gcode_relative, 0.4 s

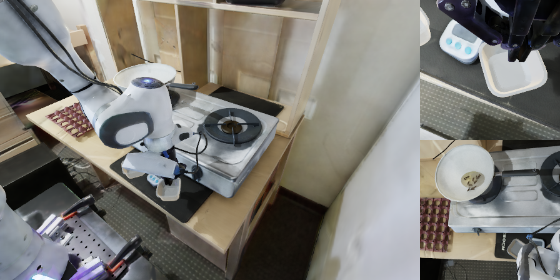R 374 -100 73, 0 0 -100, 35 -94 0, 7. Camera 101 -466 624, 61 44 -65, 58 -81 -1

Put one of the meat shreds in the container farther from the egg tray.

G91 G1 X0.4 Y0.0 Z-19.8 A0.2 B0.1 C-0.1 S6.2
